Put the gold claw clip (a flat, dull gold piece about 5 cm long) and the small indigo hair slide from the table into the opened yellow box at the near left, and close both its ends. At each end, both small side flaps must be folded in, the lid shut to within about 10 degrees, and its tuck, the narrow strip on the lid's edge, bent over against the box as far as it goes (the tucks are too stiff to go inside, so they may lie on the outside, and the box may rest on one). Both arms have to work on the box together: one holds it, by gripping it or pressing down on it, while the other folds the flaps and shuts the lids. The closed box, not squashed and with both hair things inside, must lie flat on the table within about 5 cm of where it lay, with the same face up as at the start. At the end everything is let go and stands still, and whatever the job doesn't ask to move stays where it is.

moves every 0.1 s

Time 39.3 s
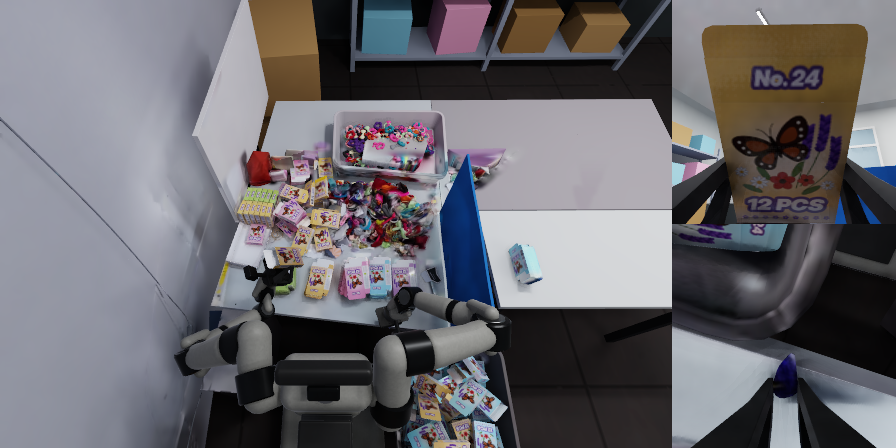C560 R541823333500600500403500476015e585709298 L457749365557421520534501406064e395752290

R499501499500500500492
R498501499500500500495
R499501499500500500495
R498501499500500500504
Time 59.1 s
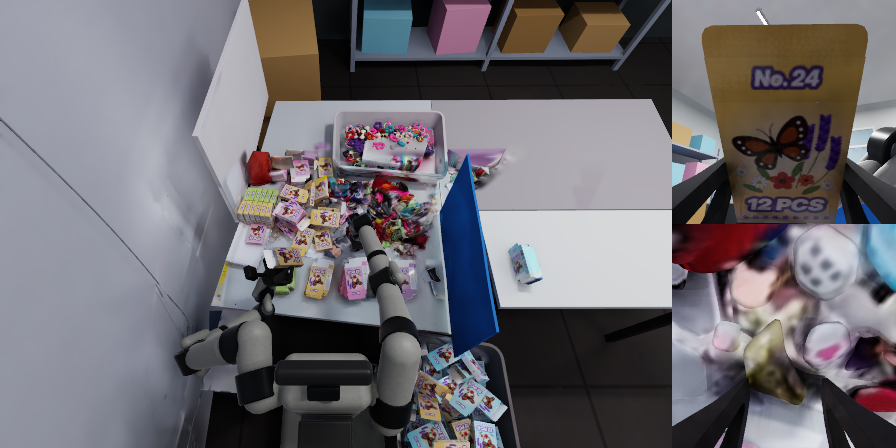C560 R518823411496599514593499536045e528733335 L457749365557421520534501406064e395752290

R501504496
R501504496
R501504496
R500503496
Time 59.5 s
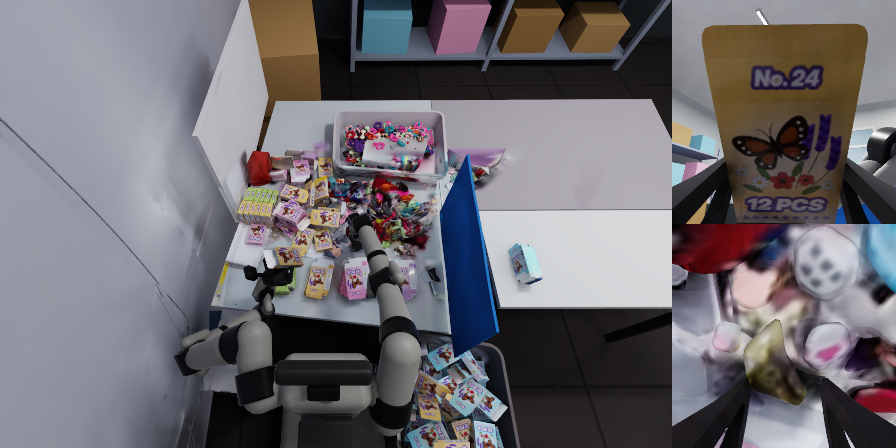C560 R518823411496599514593499536045e528733335 L457749365557421520534501406064e395752290

R501504496
R501503496
R501503496
R500503496
R501503497
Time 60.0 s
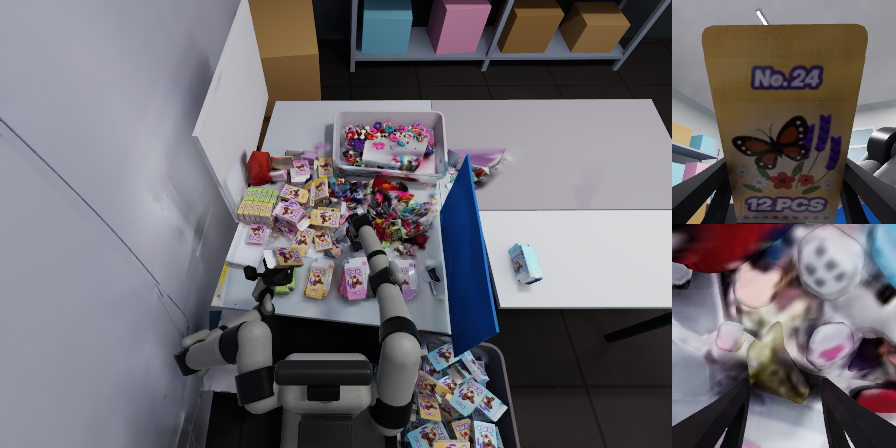C560 R518823411496599514593499536045e528733335 L457749365557421520534501406064e395752290

R501503497
R502503497
R502503497
R502503497
R501502496499500500495
R500501496499500500495
R500501497499500500492
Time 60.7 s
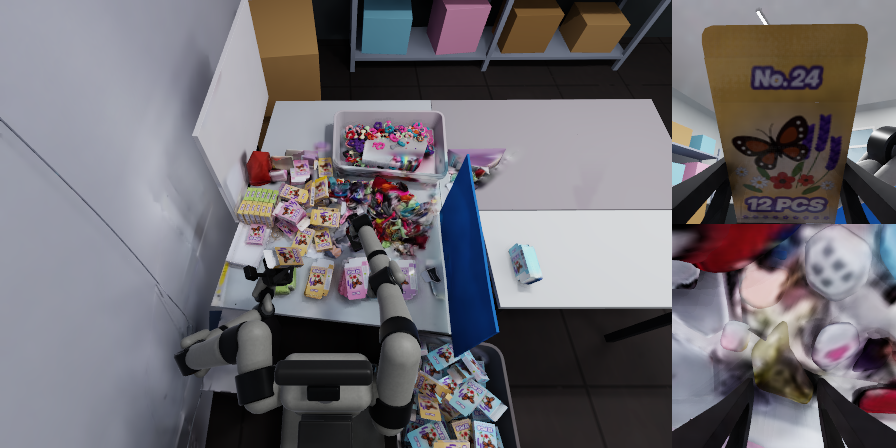C560 R517823410495599514593500536039e528732335 L457749365557421520534501406064e395752290

R502501498499500500492
R502501498499500499492
R502501498499501499495
R503502497
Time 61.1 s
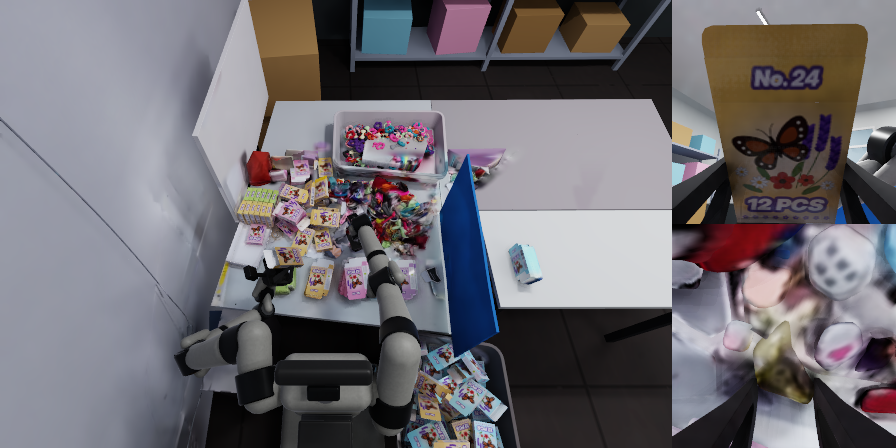C560 R517823410495599513593500536035e528732335 L457749365557421520534501406064e395752290

R505502496
R506501494499499500506
R508501492
R510501492498500499500
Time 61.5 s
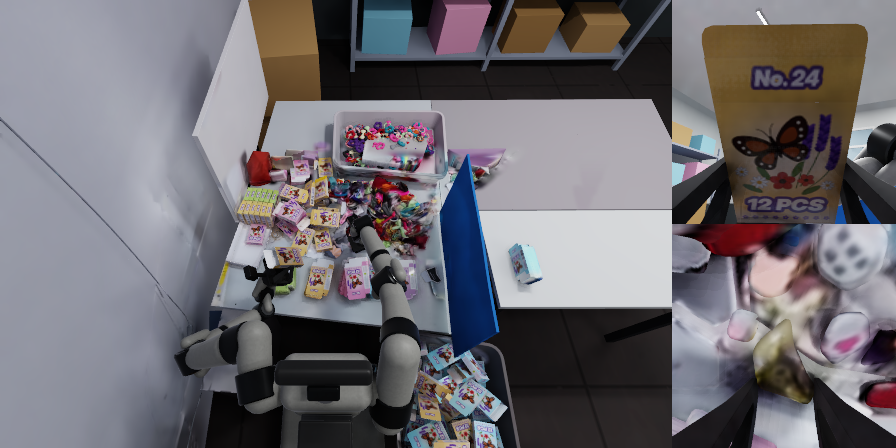C560 R517823409494599513592500538035e530731335 L457749365557421520534501406064e395752290

R511501493
R512501493499500498500
R513501492499500498500
R512502494
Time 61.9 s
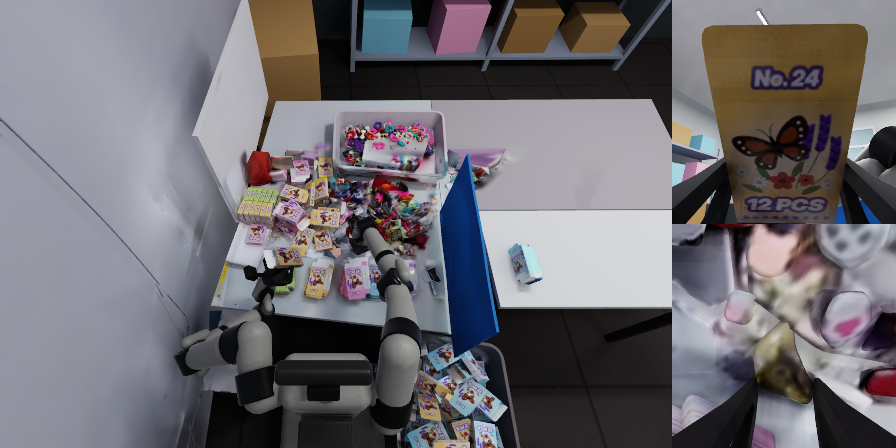C560 R518823407494599512592501540035e535731334 L457749365557421520534501406064e395752290

R511502495
R508501496
R506502497
R504502498
